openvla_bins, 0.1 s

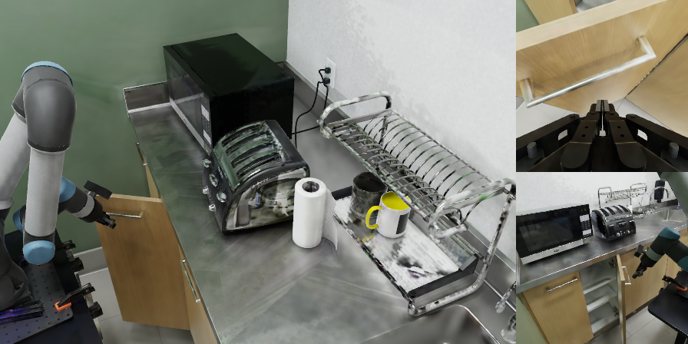R -493 174 1599, 27 44 86, 85 32 -43, 1. Camera 1009, 0 -80 -60

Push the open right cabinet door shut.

128 128 129 128 128 128 0
